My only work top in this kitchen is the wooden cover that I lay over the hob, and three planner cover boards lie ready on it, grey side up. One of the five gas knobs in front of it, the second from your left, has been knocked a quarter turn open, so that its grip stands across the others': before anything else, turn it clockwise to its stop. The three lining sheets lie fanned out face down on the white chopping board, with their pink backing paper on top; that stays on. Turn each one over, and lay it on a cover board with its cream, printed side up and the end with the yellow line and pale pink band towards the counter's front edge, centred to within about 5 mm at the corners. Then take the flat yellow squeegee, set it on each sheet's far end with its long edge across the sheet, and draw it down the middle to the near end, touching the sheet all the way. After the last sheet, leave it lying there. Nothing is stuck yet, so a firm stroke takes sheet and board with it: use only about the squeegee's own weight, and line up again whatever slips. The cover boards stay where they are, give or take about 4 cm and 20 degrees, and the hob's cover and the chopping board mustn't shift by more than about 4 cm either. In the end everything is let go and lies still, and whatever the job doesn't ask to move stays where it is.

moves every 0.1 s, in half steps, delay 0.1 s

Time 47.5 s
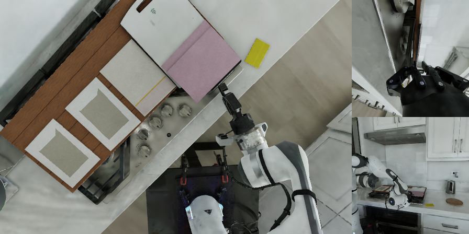C599 R546669251454522586484403516024e554566121

R499496499
R499496499
R500496497
R500496497
R500496497
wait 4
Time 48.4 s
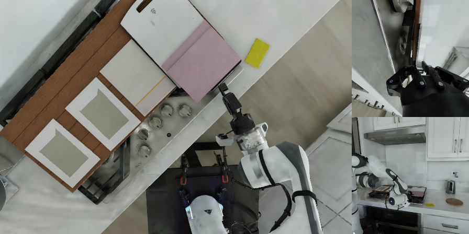C599 R546669251454522586484403516024e554566121

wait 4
R491504514
R484508530
R479510538
R477514548
R484516544
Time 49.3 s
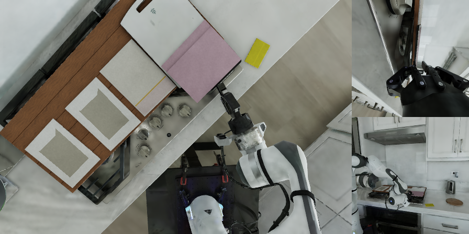C599 R544668252454521586485402516024e554566121

R491518537
R498518530500500497490
R501514524500500497490
R501512518500500497493
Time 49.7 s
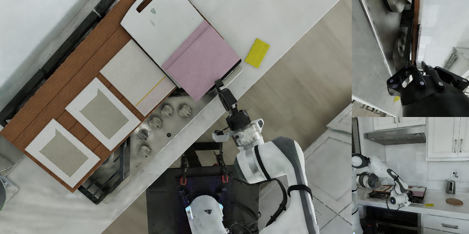C599 R543669255454521586485402516018e553567124

R501508513
R501504507
hold
R503498497
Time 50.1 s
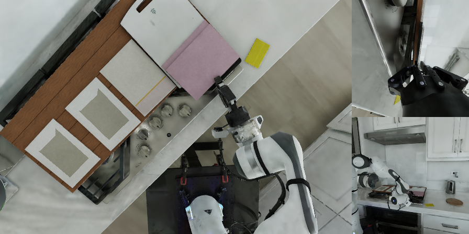C599 R542671257454522586484403516014e553568127

R504496496
R501496496
R501496496
R499496496500500500486
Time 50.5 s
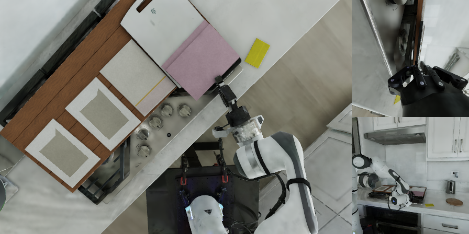C599 R543671257454522586483403516014e553568127

R499496496500500500486
R499496496500500500490
R499496496
R499498496
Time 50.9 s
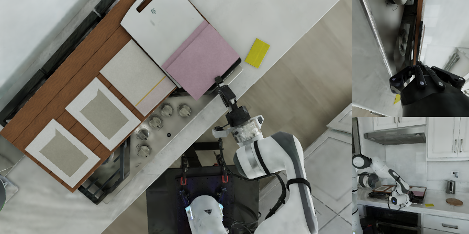C599 R543671257454522586483403516004e553568127

R499498496
R499498496
R499500496
R499500496
R500500494
R497474497
R496446501
R490416501499498499497
R487396501497496497498
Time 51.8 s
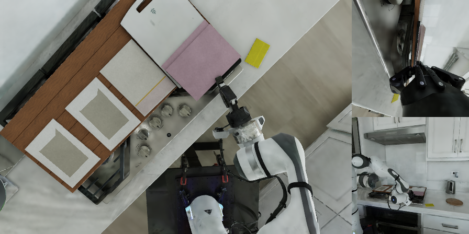C599 R543669257455522586483403516003e553567125

R470392498489492483498
R455396500483490469498
R442402501480488463498
R438410503480486460498
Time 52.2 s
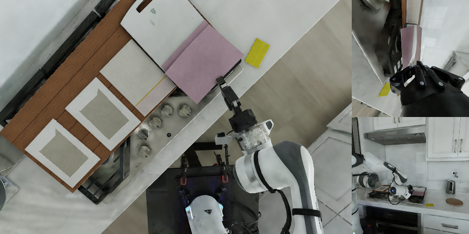C599 R541655256455529585474405519002e552564114

R439420501482486459498
R445430501480486458498
R445434501482486456498
R443436500483484458498
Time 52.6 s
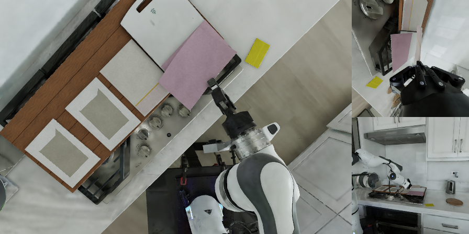C599 R531642254458548577451417525002e549563104

R441438494485484459498
R443442488485484459498
R445448481485484459498
R446452474482482459498
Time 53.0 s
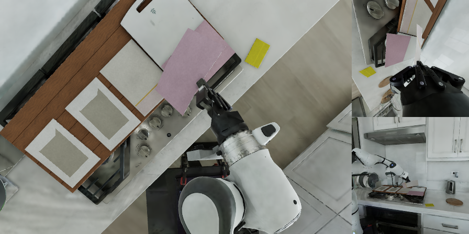C599 R521629253466563570427436523002e547562098

R446454469480480460498
R449452472479480459498
R448452473482480459498
R446454477482480459498
